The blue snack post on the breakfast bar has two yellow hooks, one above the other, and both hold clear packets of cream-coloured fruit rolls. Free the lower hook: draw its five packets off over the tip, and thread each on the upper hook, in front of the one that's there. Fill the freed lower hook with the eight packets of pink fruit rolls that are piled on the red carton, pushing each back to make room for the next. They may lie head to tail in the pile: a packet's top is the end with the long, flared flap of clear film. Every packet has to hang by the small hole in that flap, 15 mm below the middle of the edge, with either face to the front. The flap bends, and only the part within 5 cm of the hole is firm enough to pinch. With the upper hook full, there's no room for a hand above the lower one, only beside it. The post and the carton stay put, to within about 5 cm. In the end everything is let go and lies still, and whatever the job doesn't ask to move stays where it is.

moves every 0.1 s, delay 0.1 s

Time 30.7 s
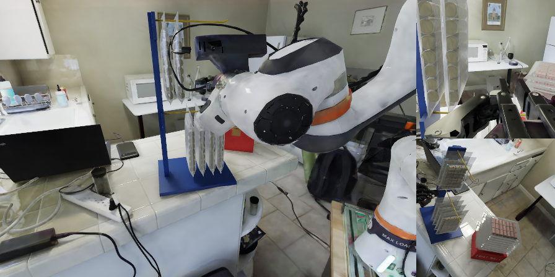C525 R502525395479501598598498521016e630491348

R516528500500497502505
R519533500499497502500
R513525498500497502500
R513526497500497502500
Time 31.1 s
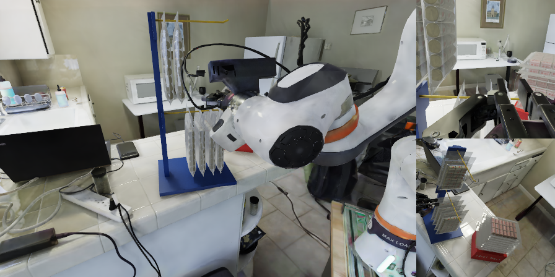C525 R508535397479501598598498521021e634491346

R512529497500497503500
R513535496499497502500
R508527494500497502500
R502529494500497502500
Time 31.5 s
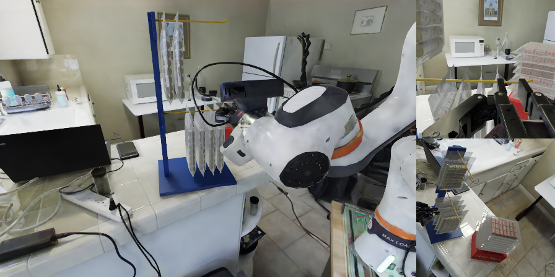C525 R515546399480501598598498520021e635491345

R496529495500497502500
R493531496500496502500
R489525495500496502500
R484516501501496502500
